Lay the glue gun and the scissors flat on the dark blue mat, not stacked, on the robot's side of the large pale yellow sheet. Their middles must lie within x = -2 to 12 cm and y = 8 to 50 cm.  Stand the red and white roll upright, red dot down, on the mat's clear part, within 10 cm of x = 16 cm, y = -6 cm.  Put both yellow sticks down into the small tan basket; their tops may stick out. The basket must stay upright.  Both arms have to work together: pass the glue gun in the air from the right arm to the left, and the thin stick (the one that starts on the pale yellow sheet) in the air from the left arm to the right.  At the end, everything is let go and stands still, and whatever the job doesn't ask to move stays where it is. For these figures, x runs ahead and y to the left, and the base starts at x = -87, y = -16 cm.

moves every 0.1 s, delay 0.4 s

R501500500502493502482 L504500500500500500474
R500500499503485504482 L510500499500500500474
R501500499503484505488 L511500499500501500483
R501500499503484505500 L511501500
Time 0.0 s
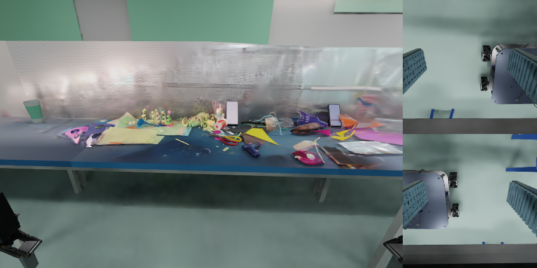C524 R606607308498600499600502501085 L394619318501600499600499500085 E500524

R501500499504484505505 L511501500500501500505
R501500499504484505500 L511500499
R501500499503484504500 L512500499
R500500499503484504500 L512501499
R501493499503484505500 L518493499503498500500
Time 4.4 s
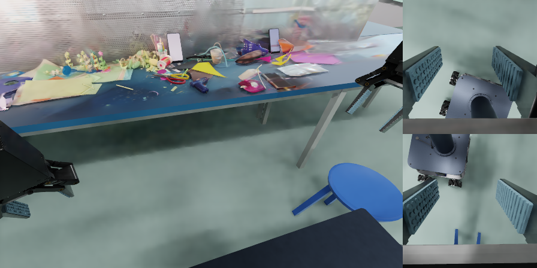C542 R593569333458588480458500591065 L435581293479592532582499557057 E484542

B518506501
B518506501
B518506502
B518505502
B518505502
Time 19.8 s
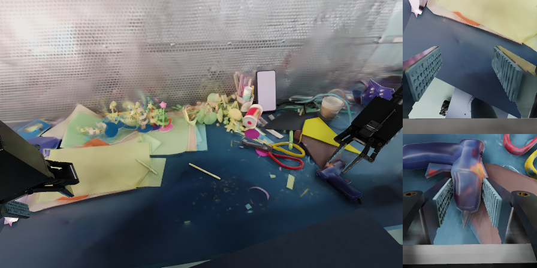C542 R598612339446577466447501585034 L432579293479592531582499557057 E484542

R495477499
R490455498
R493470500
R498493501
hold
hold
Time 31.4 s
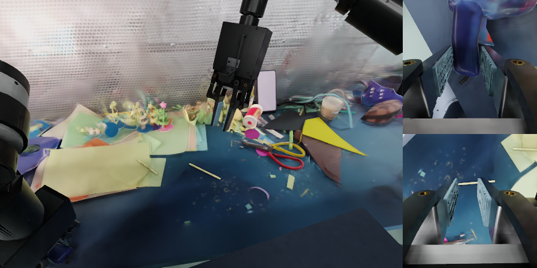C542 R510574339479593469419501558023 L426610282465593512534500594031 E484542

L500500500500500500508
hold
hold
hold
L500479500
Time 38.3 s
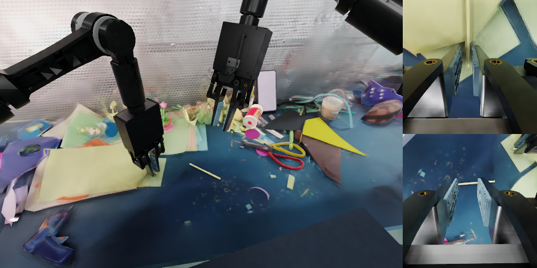C542 R510574339479593469419501558023 L465613335500600499560501580011 E484542

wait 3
L500499500
hold
hold
L500500500500500500495
L500500500500500500495
L500500500500500500495
hold
hold
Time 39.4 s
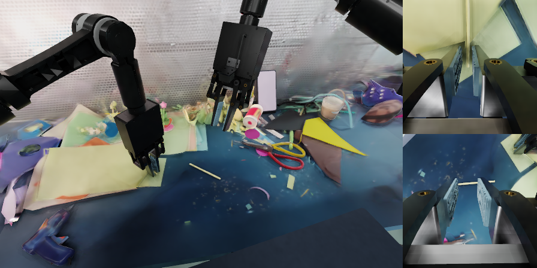C542 R510574339479593469419501558023 L465614335500600499560501580010 E484542

hold
L500476500501504500500
L500453500502508500500
L500470501502504500500
L501493500
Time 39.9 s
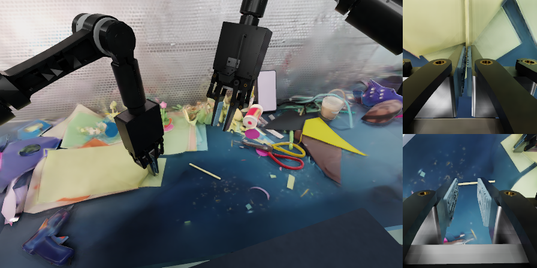C542 R510574339479593469419501558023 L465614335500600499560501580002 E484542

hold
hold
hold
L501499500500502500500
L505497501502507500500
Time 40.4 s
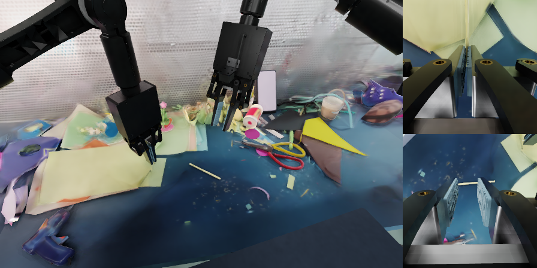C542 R510574339479593469419501558023 L465602336500600502565498576002 E484542

L511495502504514499500
L517492502506521499500
L521489501509525499500
L525488499510529499500
L527487496510532500500
L529487493511533501500
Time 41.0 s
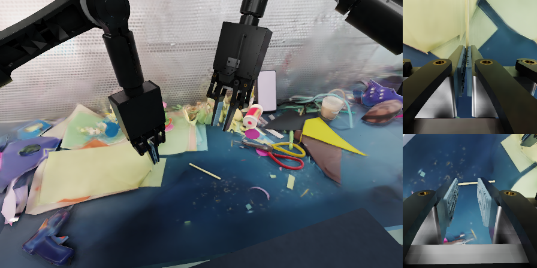C542 R510574339479593469419501558023 L468601336501600506576495564002 E484542

L529488490511534501500
L528490486511534502500
L526491485511532503500
L524492484510529503500
L521494483508525502500
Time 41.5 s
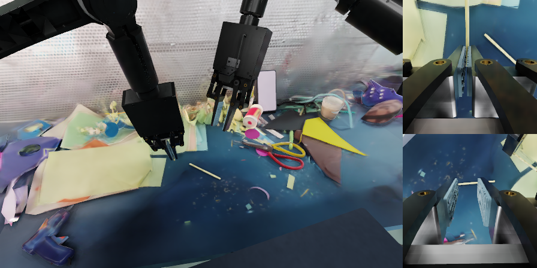C542 R510574339479593469419501558023 L483594334510597521599488508002 E484542

L516496485507521502500
L511498489506515502500
L506499494503508501500
L503499498501503501500
hold
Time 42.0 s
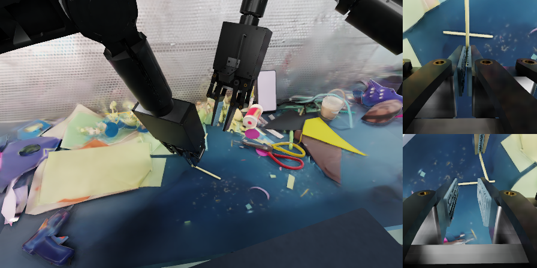C542 R510574339479593469419501558023 L496591325520593530588497452002 E484542

hold
hold
hold
R495513496
R487537484500498500500
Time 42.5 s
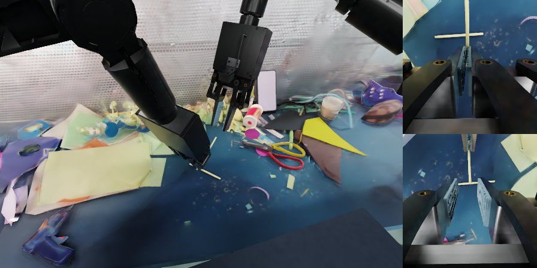C542 R510574339479593469419501558023 L498590323522592532582500443002 E484542

R487540480
R494520490
R499504499
hold
hold
hold
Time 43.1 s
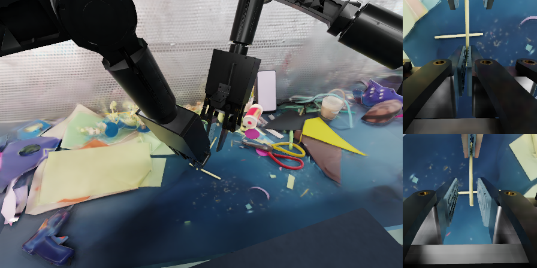C542 R506586333480593469417501556023 L498590323522592532582500443002 E484542

R500500500500499501495
R500500500500499501495
R500500500500500500491
R500500500500500500492
R500500500500500500493
R500500500500500500495
R500500500500500500495
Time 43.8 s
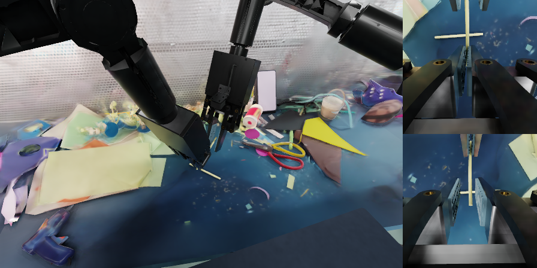C542 R506586333479593469417500556017 L498590323522592532582500443002 E484542

hold
hold
hold
hold
R500500500500500500506
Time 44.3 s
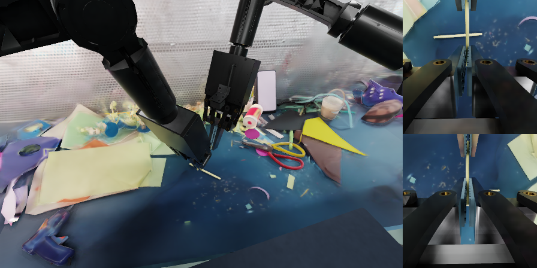C542 R506586334479593469418500557002 L499590323522592532582500443002 E484542

hold
hold
hold
L500500500500500500521
L499500500500500500521
L500500500500500500516
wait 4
R518487511507501495500 L489484496
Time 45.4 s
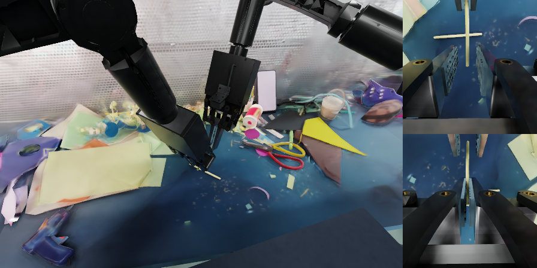C542 R506586334479593469418500557002 L499590323522592532582500443021 E484542

R536474522513503491500 L478467491
R540469526515503490500 L467464493502496498500
R541469526516503489500 L459467495505493497500
R540469526516504489500 L456468496506493497500
R540468526515504490500 L456467496505492497500
R541469526514503491500 L456467496505492497500
R540469525512503492500 L456468496505492497500
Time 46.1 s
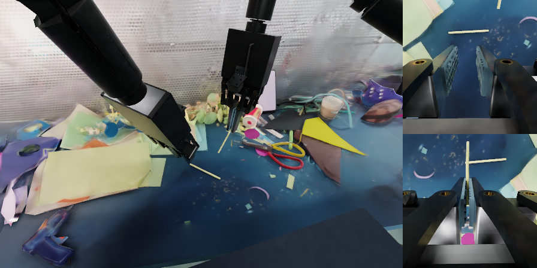C542 R520576342491599487420500560002 L488578320522591535584500446021 E484542

R540469525506502495500 L456468496505492497500
R540469525 L457467495505492498500
R540469525 L457467496505492497500
R540469524 L456468496505492497500
R522483513 L475482497503496498500
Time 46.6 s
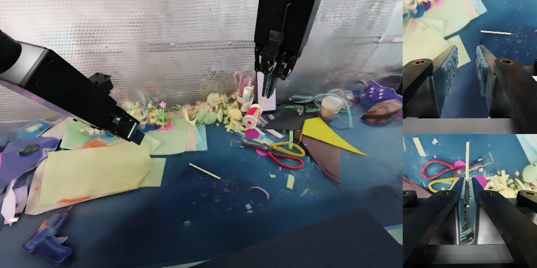C542 R542559357508599512423499563002 L464561317521586547591501458021 E484542

R504496503 L494495499
hold
hold
hold
R504503503501501500500
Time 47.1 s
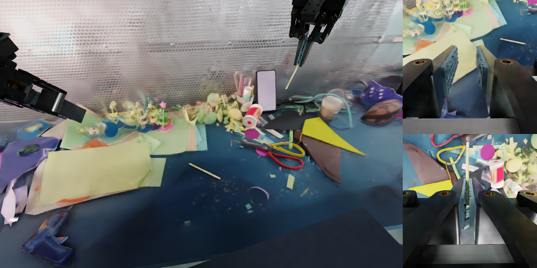C542 R559546367509599513423499564002 L446547315518582555595500469021 E483542

R513510511503503497500
R525519522505505493500
R537527532507507491500
R547531537509508489500
R554533539510509486500
R559532539512508484500
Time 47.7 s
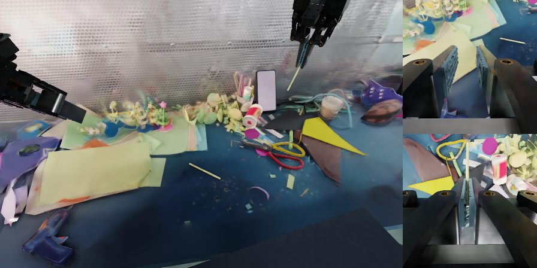C542 R563549370513598515425500566002 L446547315518582555595500469021 E484542

R561529537513506484500
R560523534514505484500
R556517528514504484500
R549512523513502485500
R541507518512501487500
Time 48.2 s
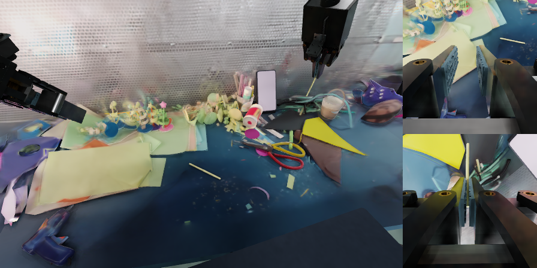C542 R590565391539587530435503576002 L446547315518582555595500469021 E484542

R532503512510500489500
R522501508507500492500
R512500505504500495500
R504500502
hold
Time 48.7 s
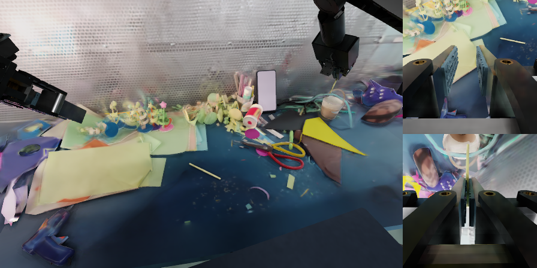C542 R616572404562563547439500579002 L446547315518582555595500469021 E484542

hold
hold
hold
R500506501
R499512503
